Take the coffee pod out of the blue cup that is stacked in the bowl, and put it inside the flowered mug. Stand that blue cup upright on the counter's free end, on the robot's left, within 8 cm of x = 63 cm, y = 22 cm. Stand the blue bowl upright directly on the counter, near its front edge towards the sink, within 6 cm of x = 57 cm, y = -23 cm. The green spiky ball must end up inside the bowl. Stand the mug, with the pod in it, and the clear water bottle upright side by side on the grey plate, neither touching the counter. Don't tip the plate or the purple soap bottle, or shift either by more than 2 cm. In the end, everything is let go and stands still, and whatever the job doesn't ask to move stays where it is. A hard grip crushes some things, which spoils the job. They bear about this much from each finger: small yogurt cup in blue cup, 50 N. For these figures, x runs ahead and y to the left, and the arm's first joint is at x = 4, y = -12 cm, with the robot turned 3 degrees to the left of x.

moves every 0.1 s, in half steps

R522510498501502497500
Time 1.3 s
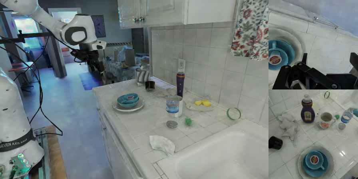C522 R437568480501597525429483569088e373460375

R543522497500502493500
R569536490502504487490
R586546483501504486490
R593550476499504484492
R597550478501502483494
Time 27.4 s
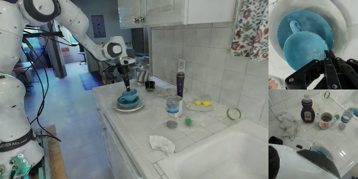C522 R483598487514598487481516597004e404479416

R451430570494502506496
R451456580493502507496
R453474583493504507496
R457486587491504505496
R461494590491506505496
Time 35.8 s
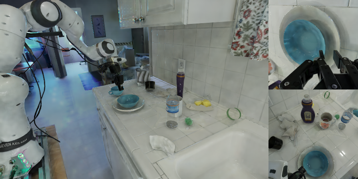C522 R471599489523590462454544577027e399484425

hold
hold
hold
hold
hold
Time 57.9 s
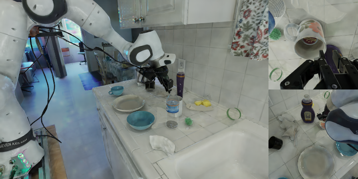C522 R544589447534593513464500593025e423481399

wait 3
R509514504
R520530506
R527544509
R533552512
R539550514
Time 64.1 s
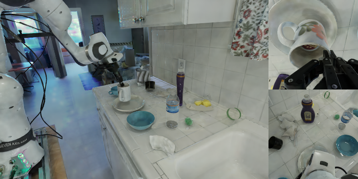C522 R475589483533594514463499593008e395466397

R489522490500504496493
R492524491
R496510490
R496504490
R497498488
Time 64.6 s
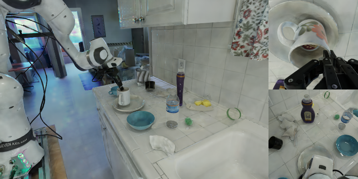C522 R473596484532594513463500593008e397468400

R499496487
R498496485
R498498485
R497500483
R497496483
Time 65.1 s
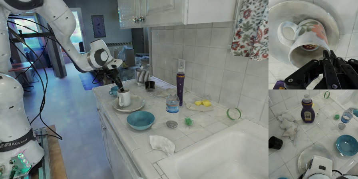C522 R474598484533593514463500593008e398469402

R494498483
R492498484
R492498484
R492498484
R492498484
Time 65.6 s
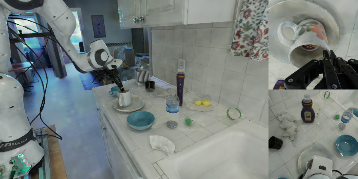C522 R474598484534593514463500593008e398469402

R492498484
R492498484
R492498484
R492498484
R492498486
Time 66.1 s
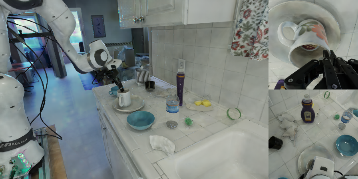C522 R474598483535593514464500593008e397469401

R493498488
R494498494
R496498498
hold
hold
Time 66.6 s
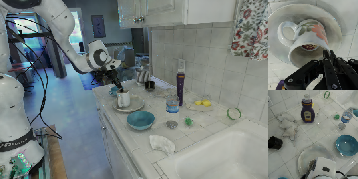C522 R473598481535593514464500593008e397468400

hold
R498498501498500501521
R500498500498500501521
R501498502500500500519
R503494505502500499511
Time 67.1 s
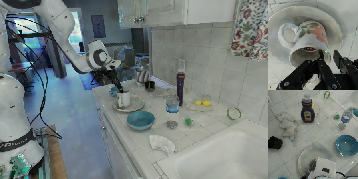C522 R472598481534593512464501593028e396468400

R505494504
R505494504
R505496504
R504498502
R504498502
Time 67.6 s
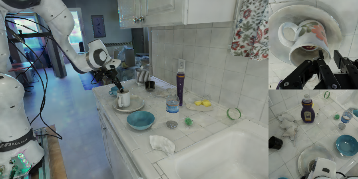C522 R472598481535593513464500593028e396468400

R504500502
R504500502
R504500502
R504500502
R504500502
R504500502
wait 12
R492486495
R484468489
R476438480
R465410470
R482410448497500502500
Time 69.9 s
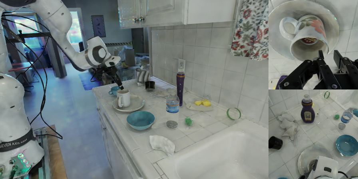C522 R473591481536592515465499594028e394466396

R501418429494498506500
R517436421494498509500
R532454415495498510500
R539468415495498510500
R540476417495496510500
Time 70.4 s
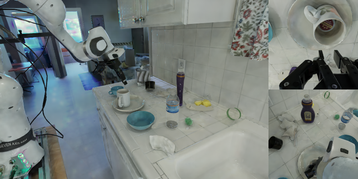C522 R482580469536593513465500594028e391463387

R521484438496496509500
R521484442496496509507
R525480442496496509507
R536476436497496511505
R527478448496496509500
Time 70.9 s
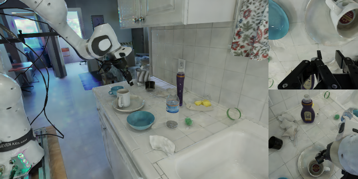C522 R491578458534593512465501594035e391463385

R532476450496496509500
R535476450497496511500
R544474445497496511500
R530480458499496510500
R535480457499496510506
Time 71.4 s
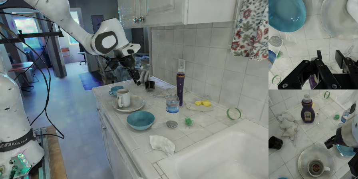C522 R501574448533594511465501594036e392463383

R538484458497496511506
R549482451497496511505
R537488465497496511500
R541488463499494510500
R542488462500494512500
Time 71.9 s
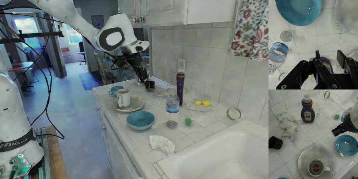C522 R511571439531594510464502593042e395463383

R552484454500494512500
R539488464499496510500
R541486463499496510505
R542486462500494512505
R550484455500494512500
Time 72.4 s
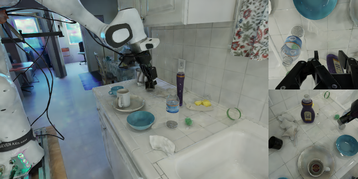C522 R521568428529595509464503593047e398464384

R538486467502494511500
R539486464502494511500
R541486463502494511500
R546484460502494511500
R538486470502494511500
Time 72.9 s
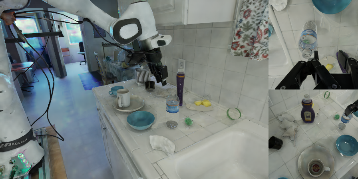C522 R530565418527596507464503593047e403466385

R531488474504494510500
R524488483504494510500
R519490486504494510500
R514490489504494510500
R510492494505494509500
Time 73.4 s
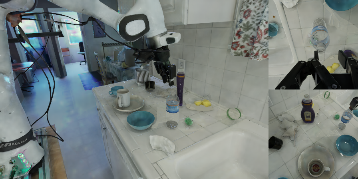C522 R536563410526596506464504593047e406467385

R506492499505494509500
R506494501505494509500
R504494502505494509500
R504494502507494507500
R502494503507494507500
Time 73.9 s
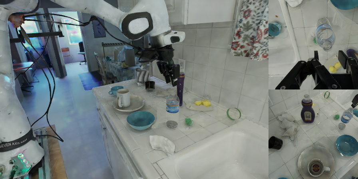C522 R539562407525597506464504593047e408468386

R500494507507494507500
R496496512507494507500
R493496519507494507500
R491498520506494506500
R491498520506494506500
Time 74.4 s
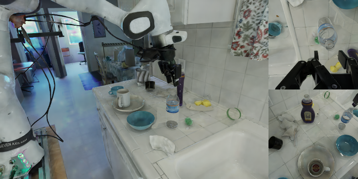C522 R539562406525597506464503593047e409469386

R490498518506494506500
R492496517506496506500
R494498513503496505500
R498498508
R500500504
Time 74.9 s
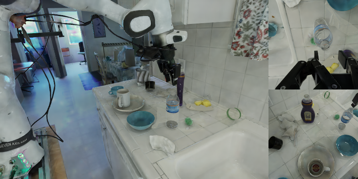C522 R538561408522597509461500592047e409469386

hold
hold
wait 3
R507518503
R515536505
R518550506
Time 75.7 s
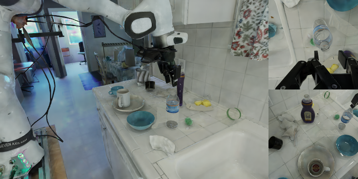C522 R538564409520597509461499592047e411470387

R522554505
R524548504
R523538502500502493500
R522528501500502493500
R518520498500500493500
